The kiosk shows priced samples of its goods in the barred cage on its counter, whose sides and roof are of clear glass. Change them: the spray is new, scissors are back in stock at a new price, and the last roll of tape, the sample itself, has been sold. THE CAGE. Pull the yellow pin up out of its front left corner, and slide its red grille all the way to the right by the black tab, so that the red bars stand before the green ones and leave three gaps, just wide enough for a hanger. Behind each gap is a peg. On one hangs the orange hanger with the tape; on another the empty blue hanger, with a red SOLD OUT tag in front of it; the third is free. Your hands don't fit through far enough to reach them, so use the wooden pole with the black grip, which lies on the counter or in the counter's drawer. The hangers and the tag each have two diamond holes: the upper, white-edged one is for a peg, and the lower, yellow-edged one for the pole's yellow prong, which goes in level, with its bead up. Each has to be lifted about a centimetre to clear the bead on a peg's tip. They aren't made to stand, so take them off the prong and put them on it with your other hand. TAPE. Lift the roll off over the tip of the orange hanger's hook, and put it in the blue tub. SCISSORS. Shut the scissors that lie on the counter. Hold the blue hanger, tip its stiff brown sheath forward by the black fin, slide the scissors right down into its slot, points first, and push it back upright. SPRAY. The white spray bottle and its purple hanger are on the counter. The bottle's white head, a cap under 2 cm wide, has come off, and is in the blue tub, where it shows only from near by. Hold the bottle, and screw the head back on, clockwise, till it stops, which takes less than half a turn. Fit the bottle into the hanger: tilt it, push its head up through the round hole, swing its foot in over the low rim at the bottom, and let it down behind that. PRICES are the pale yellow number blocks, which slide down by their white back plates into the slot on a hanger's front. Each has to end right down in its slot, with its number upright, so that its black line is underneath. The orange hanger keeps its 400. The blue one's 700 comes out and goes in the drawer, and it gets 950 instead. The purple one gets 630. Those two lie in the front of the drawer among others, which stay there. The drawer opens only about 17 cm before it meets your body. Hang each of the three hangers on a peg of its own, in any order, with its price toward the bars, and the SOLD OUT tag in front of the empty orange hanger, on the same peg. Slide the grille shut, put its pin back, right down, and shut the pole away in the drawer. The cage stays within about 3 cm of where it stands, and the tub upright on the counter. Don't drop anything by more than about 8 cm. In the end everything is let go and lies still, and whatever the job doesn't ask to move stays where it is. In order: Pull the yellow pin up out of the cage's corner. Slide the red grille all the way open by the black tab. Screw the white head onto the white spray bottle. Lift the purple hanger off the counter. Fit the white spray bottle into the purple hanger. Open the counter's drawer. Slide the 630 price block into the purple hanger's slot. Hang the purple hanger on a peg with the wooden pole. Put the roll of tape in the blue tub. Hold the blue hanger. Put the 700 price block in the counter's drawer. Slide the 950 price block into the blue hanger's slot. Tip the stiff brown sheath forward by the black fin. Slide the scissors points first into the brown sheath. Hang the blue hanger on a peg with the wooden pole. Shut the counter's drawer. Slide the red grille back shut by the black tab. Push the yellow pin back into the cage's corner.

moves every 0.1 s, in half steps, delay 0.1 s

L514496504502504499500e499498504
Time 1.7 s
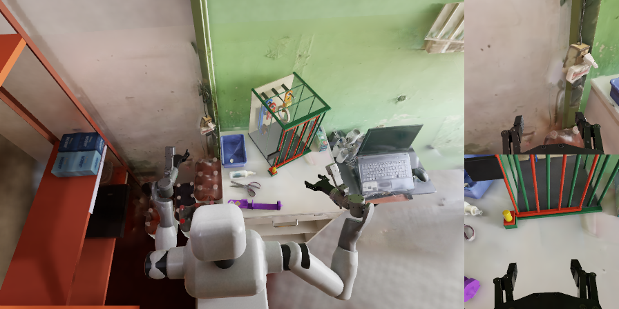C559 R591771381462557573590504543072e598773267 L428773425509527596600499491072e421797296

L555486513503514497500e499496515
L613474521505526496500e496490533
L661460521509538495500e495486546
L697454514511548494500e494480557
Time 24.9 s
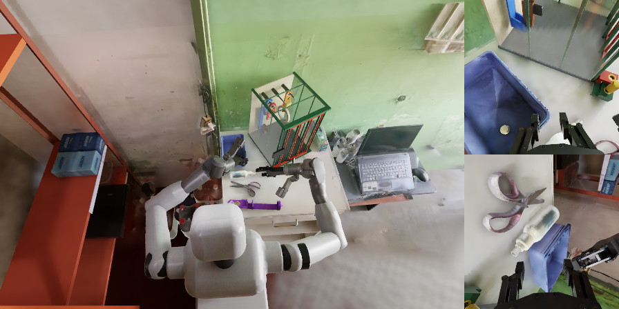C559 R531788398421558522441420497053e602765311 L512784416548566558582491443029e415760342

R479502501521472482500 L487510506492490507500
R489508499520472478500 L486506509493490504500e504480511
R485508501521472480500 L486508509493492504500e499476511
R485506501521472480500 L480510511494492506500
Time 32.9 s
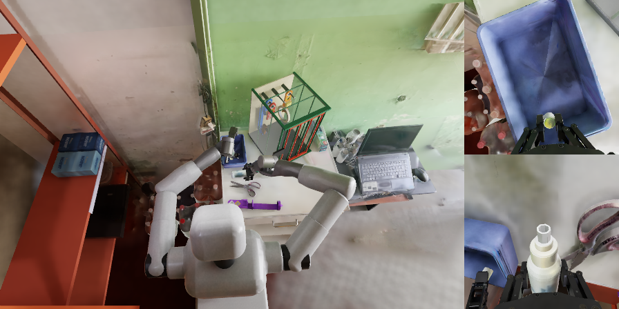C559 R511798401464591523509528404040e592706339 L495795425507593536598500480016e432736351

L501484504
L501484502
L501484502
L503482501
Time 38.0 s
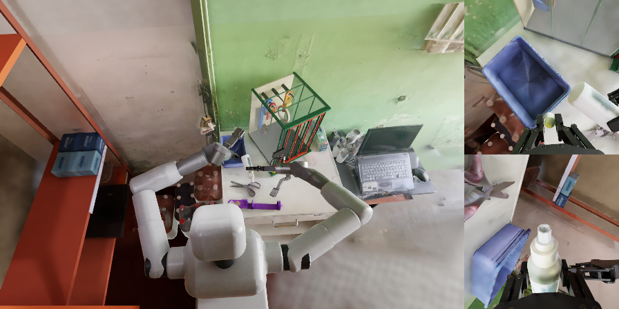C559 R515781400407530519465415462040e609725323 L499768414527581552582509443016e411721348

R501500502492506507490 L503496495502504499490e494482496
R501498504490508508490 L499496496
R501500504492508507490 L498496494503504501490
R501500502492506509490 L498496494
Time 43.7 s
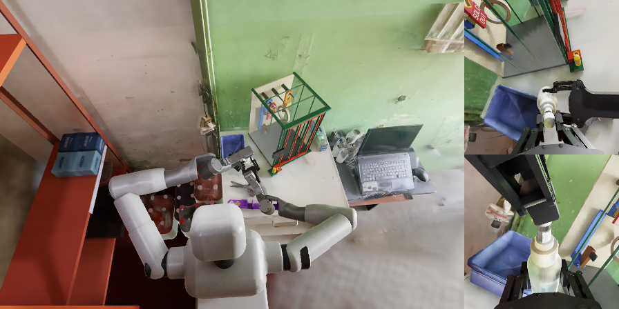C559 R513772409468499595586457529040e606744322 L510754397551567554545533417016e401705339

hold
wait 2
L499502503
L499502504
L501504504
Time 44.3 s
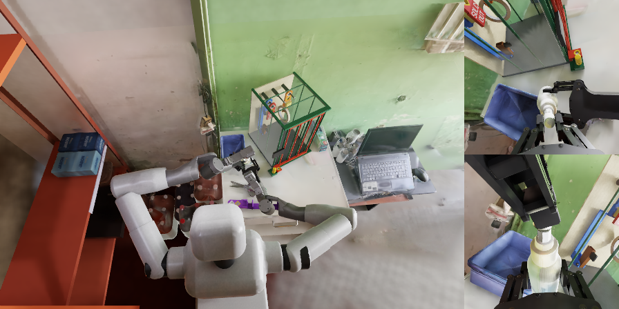C559 R513772409468499595586457529040e606744322 L510754397550567554545533417016e402705340

L501508504
L503510503
L503510503
L501510504
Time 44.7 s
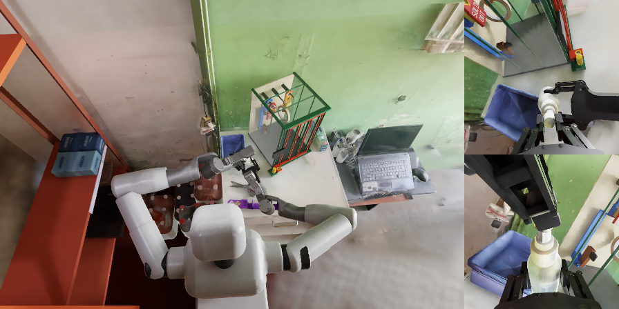C559 R513772409468499595586457529040e606744322 L511755398550567554545533417016e402705340

L501510504e504494499
L502510506e504494501
L500508506
L499508504
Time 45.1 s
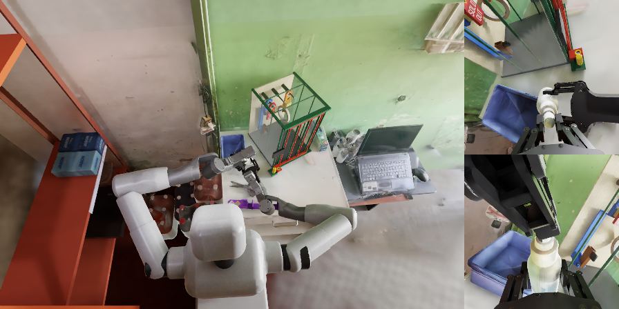C559 R513772408468499595586457529040e606744322 L511757398551567554545533417016e403705340

L501508504
L501506504
L499504503
hold
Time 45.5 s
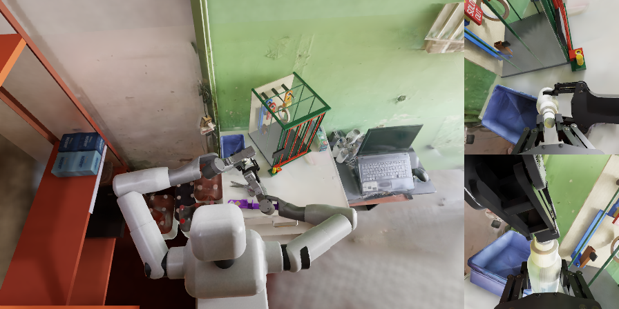C559 R513773409468499595586457529040e607744322 L512757399551567554545533417016e403705340

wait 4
R500498500499494496490 L500502500503512508490
R500500500496488493490 L500502500506524513490
R500494500496484493490 L500498500507528515490
R500492500497484492490 L498498501510528516490
R500492500497484492490 L499496503510528516490
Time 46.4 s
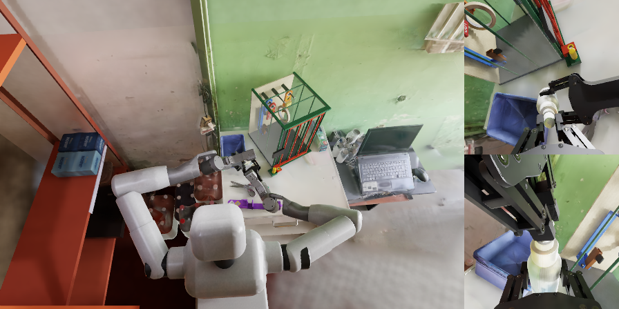C559 R513773408458505591580454539040e610740319 L512758399554570547524541412016e403702339

R500494500497484492490 L500498500510526516490
R501492502497486492490 L499496503510526516490
R501492502497486492490 L499498503510528516490
R501492502496484493490 L499496503510528516490
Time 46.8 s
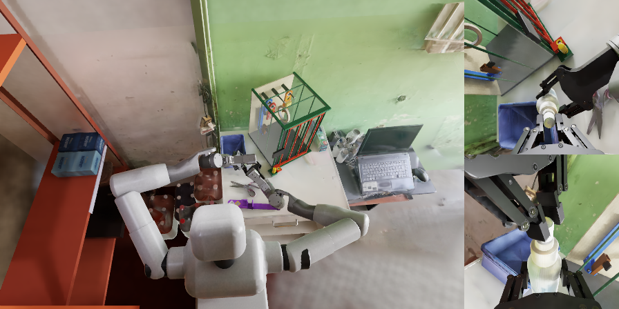C559 R513774408449511585572451549040e612736315 L512758398555573540500548412016e405697338

R501492502496484493490 L499496503511526515490
R501490504497486492490 L499496504511526513490
R501492504497486492490 L499498503510528516490
R501492504497484492490 L499496503510528516490
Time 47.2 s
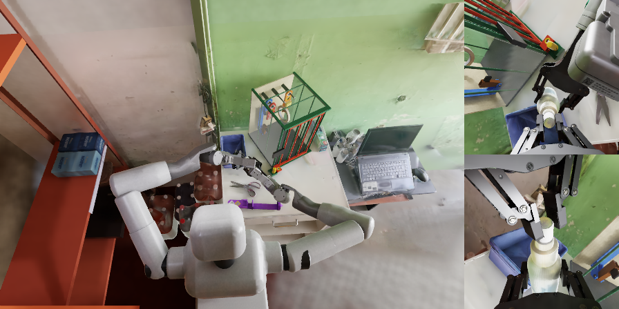C559 R513774408440518578562449559040e614733312 L512759398555577534477553418016e407693337

R501490504498484494490 L499496504511526515490
R501490504498486494490 L499496504511526515490
R501492502497486492490 L499498503510528516490
R499492503497484492490 L499496504510528516490e514498504
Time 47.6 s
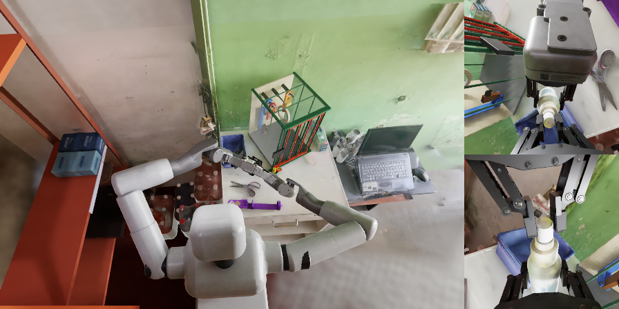C559 R513774408433524570552448568040e615731311 L512759398552581528454554429016e411691336

R499492504497484492490 L499496504510526516490e515500506
R502492506496484493490 L501496504509526514490
R502492506496486493490 L501496504511528513490
R502494506497486492490 L499496504511528513490
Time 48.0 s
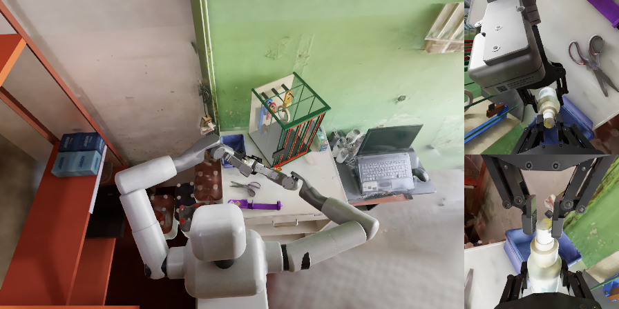C559 R513774408427529562542448574040e615730312 L512759398549584523437553443016e413690337

R501494504497486492490 L499496503510526516490
R501494504496486493490 L499496503510526516490
R501494504496486493490 L499496503510528516490
R502494506496484493490 L499496503511528515490
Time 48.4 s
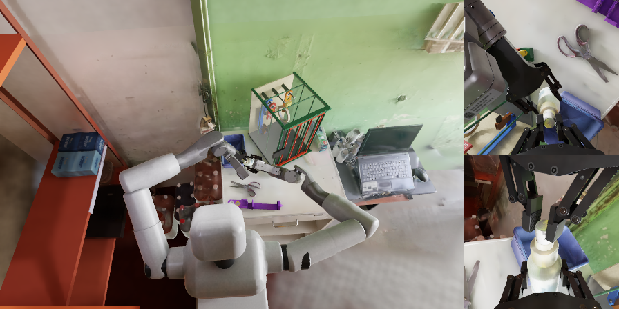C559 R512774407422537551529449581040e614729314 L511759398543588519420547463016e418689338

R502496506497484492490 L499496503511528515490
R502494506497486492490e492508515 L499496503510528516490
R502496506496486493490e492508515 L499496503510528516490
R499496504496486493490 L499498503510528516490
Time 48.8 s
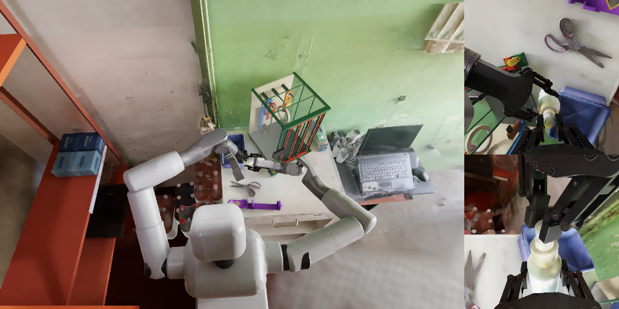C559 R513773407419543540516450585040e612729317 L511759398537591517410540485016e422688339

R501496504496486493490 L499498503510526516490
R501496504496486493490 L501496502511526515490
R499496504496486493490 L499496503511528515490
R499494504499492496490 L501496502505516509490
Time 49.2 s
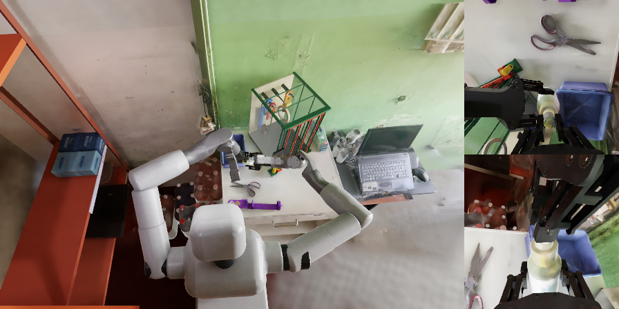C559 R513774407418549529503453588040e610729321 L511759398530594516405530506016e426688339

R499494504 L503496501
R501496502
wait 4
L501498497500502500521
L499498498500502500521
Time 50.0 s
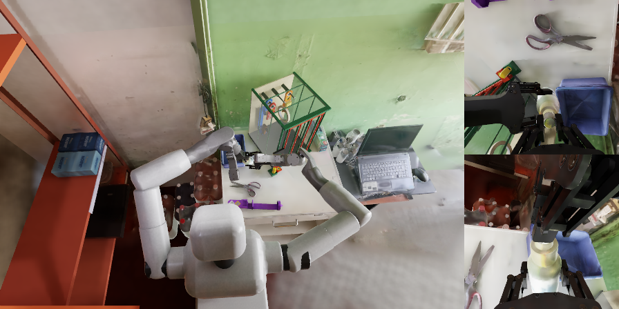C559 R513773408418549529502453588040e609729322 L511759399529594516404529508017e427688339

L500498500500500500517
hold
hold
hold
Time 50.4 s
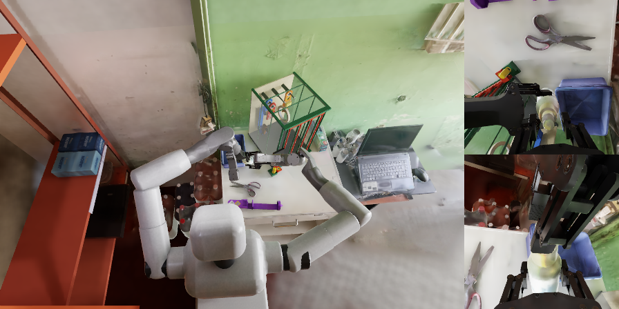C559 R513773408418549529502453588040e609729322 L511759399529594516404528508035e426687339

hold
L499492496499496498500
L496484495498492494500
L492476490496488493500
L490474489496484493500
L490474491496486493500
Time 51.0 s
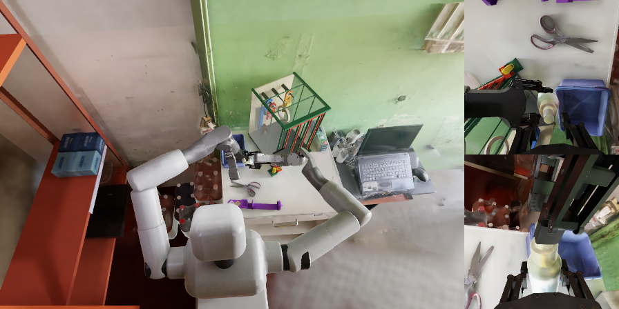C559 R513773408418549529502453588040e609729322 L510754397532593517406533499035e424686337

L490476491496488493500
L494486494499492496500
L499496496
hold
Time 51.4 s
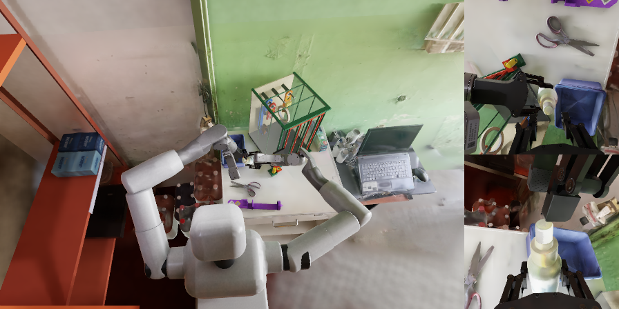C559 R513773408418549529502453588040e609729322 L509751396534592517407536493035e421685336

hold
hold
R499502498498502501490 L497502497494496496515
R499502496495504504490 L494502494489492493515
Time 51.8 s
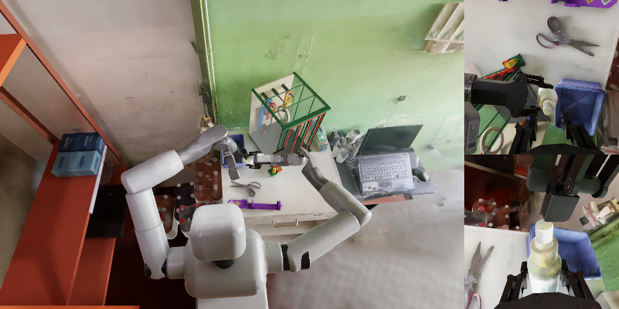C559 R513773408418549529503453588040e610729322 L509751396535592516407537492040e420685336

R498502494495504504490 L485504492482484489510
R501504496495504504490 L482504491477480487500
R501504496494506506490 L478504493476478485500
R503506495492510507490 L480504490475476483500e473504494
